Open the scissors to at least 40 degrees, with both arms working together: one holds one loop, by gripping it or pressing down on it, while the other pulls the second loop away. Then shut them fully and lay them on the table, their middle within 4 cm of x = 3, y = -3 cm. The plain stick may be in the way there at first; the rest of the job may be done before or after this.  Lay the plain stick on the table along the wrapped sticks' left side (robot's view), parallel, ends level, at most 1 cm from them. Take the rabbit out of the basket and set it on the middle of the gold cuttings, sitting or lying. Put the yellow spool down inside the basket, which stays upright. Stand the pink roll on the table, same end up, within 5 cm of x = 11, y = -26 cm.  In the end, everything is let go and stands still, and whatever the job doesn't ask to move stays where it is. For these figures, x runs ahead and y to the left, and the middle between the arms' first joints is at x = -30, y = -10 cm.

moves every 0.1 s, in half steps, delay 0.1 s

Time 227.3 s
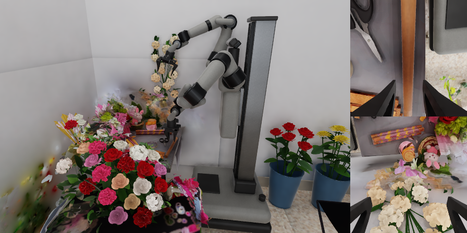C520 R488557601471596504405471514089e587481604 L499649539500600501597500475031e525559471

L501512506
L503512506
L502510502
L502508498
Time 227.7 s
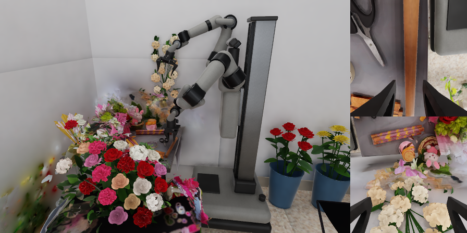C520 R488557601471596504405471514089e587481604 L498650540500600501597500475031e524560472

L502506498
L502506498
L500504498
L500504500
hold
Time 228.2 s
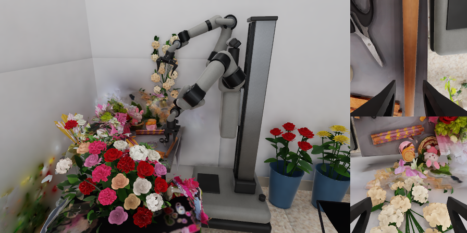C520 R488557601471596504405471514089e587481604 L499651540500600500597500475031e524560472

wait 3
L500506498
L500512498
L502516500
L503514504
